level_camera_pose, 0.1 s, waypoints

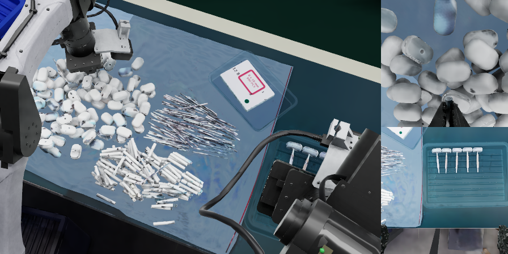R 166 578 157, 19 88 44, 92 -1 -38, 94. L -214 833 505, 0 100 0, 21 0 -98, 5. Camera 890, 0 91 41, 100 0 0
R541644289519588544592499462094 L447708376500600500521500402005

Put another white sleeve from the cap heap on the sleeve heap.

L446707375499600498522499402002
